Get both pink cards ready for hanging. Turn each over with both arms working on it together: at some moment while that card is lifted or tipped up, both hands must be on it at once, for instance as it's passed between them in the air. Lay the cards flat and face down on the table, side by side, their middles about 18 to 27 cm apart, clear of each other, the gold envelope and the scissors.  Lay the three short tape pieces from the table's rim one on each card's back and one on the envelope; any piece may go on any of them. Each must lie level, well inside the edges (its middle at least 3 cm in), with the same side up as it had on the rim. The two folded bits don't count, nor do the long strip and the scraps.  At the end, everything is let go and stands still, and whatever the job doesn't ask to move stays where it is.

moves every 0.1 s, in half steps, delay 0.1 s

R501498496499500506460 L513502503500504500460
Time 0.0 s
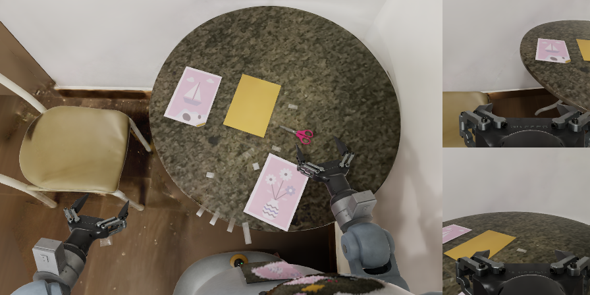C569 R561705335481527595598501519103e587680175 L429703298517558580598497481104e454670156

R503494493501500514460 L524504505500508500460
R505488485502498528460e538478487 L556506512502518500460e450474489
R507486478501498541461e552468484 L579510515502524500460e434468488
R514488470501496551472 L606520515502532500460
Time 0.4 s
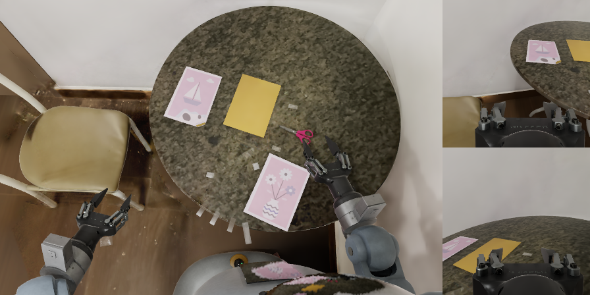C569 R561702333476522595596518520057e590678174 L437704300524557579596497473057e448669156

R511482467503496559484 L622516521504536499460
R519486465502498561500e519470477 L627516524503538497464
R517484465502498563500e531470483 L627516524504540499477e422520553
R512488464502496561500 L625518525504540499492e421526565
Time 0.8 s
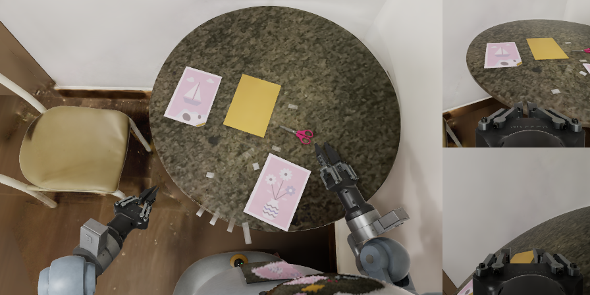C569 R562696327467506594578557524036e593672169 L462708304544555571586497449004e436669161

R512486464502498561500 L625520525502538500500
R515484466502498561500e510484490 L625518525502538500500
R515484466502498561500e519484494 L625518525504538499500
R510486465502496561500 L623518525504538499500
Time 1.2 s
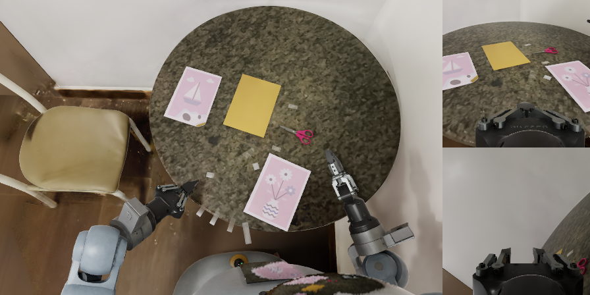C569 R565691320467487593544586527036e595669167 L488711309562553558569499427000e424677177

R508486465502496563500 L623520525504538499500
R509486469503496557500e505494497 L606518523502534500500
R508488473503498549500e518492500 L591516520502530500500
R502494481501496531500 L561512517502520500500
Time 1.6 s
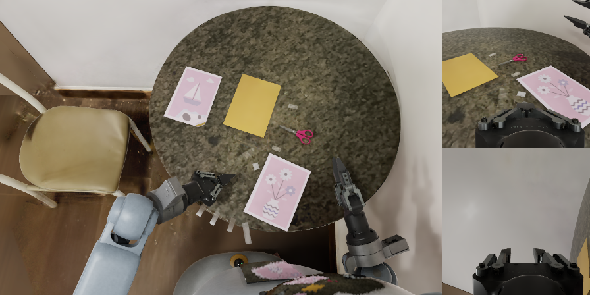C569 R567686314473471592503595531036e595668166 L511714313575552541548500412000e420686197

R499498488498498519500 L539508510502512500500
R501498494500500508500 L517504504
Re511498504 L507500503
Re513498505
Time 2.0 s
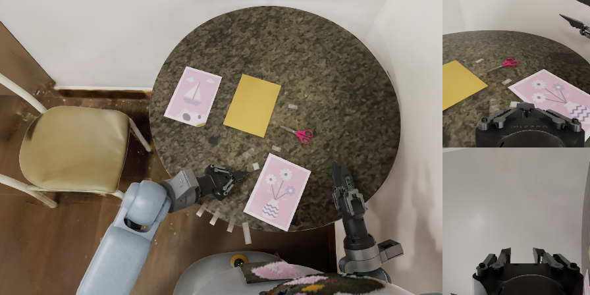C569 R567685312476468592491595531036e596667166 L518716315578551536541501409000e421689206

hold
hold
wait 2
R498520484498498498500e494494493
R495568442491492490500e477478472
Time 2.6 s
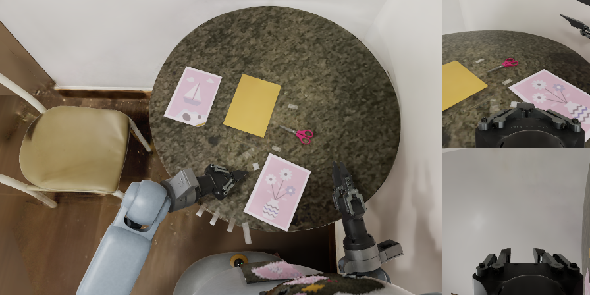C569 R567685311476468592491595531036e597666165 L518716315578551536541501409000e421689206

R489628381480484482500e456458451
R488668330467480483500e443438437
R488670302460480487500e439432438
R491640309460484495500e446436451
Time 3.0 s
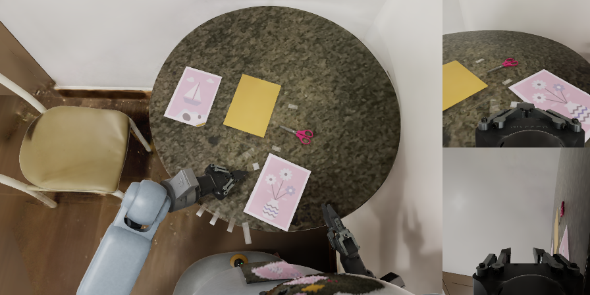C569 R563709285461484591498599516036e589658157 L518716315578551536541501409000e421689206

R498588365471490498500e464456469
R501536442487496499500e485482489
R502506491
hold
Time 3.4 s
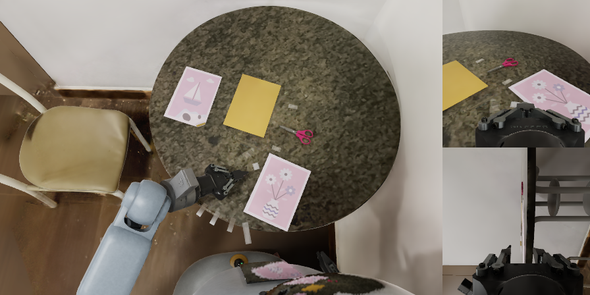C569 R562724263455500589500600500036e582650151 L518716315578551536541501409000e422689206

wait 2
L506512501
L513524501
L517542502
L519554504
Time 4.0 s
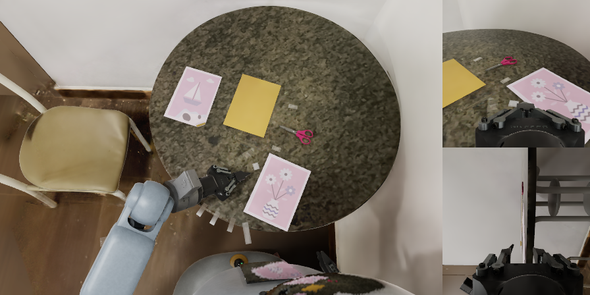C569 R562724263455500589500600500036e582650151 L520719315578551536541501409000e423690206

L513546503
L502530502
L509514496
L521506485
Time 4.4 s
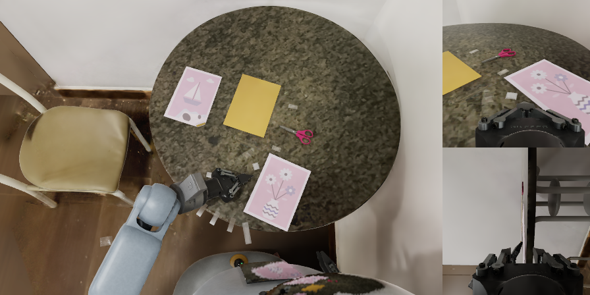C569 R562724263455500589500600500036e582650151 L522726315578551536541501409000e425691206

L545502465
L557502454
L568502446
L564502448
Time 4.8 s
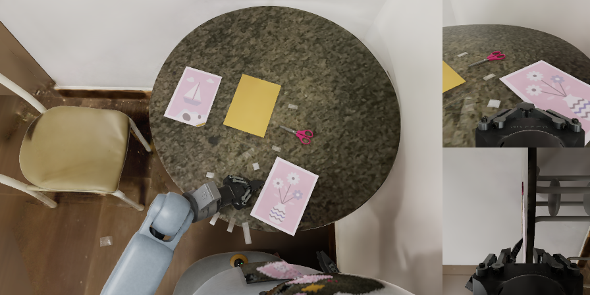C569 R562724263455500589500600500036e582650151 L531726310578551536541502409000e429692203

L550502458
L536502469
L511490487e516502488
L499476496e511502493
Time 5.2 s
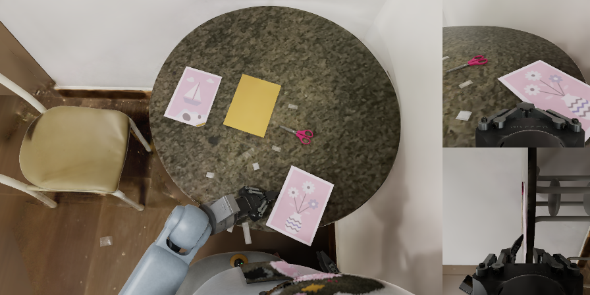C569 R562724263455500589500600500036e582650151 L540726303578551536541501409000e433693199

L474452522499492496500
L460434540500486492500
L434442568502472483500
L417458587501460477500
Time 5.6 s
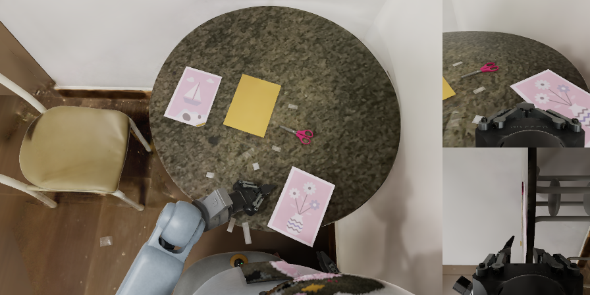C569 R562724263455500589500600500036e582650151 L535717308578548541547498412000e436693197

L402476594499454476500
L404476594499454476500
L412482582499460478500
L426482570499464480500
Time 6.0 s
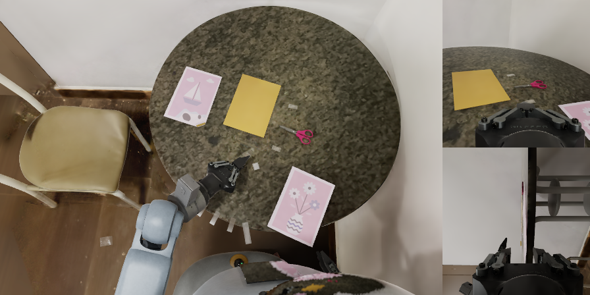C569 R562724263455500589500600500036e582650151 L517710327569535564570488430000e444693191

L446490549499474488500e497500503
L466494530500484492500e469496507
L482500512
L497502503
